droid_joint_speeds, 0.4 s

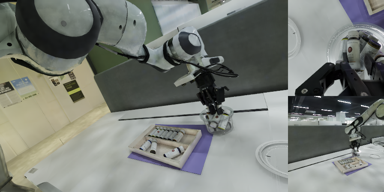R joints -12 69 -2 -50 -10 106 26, 697 -214 78, -27 -14 -95, 58 77 -28, 30. Camera 160 -340 374, 75 61 -24, 51 -78 -38

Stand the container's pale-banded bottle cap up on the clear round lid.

[0.00, -0.01, 0.00, 0.03, 0.00, -0.03, 0.00, 0.67]
